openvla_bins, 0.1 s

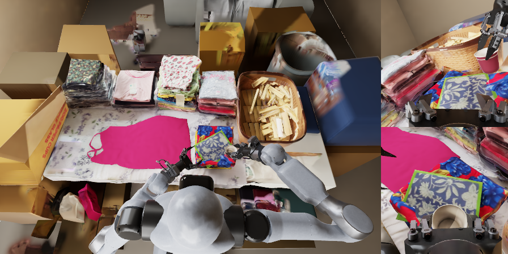R 222 126 1206, -47 0 88, 70 -61 38, 61. L 45 141 1194, 69 -42 58, 56 82 -7, 81. Camera 1323, 2 -50 -86

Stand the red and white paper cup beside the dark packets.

112 121 132 128 133 137 156 136 131 128 112 139 121 242
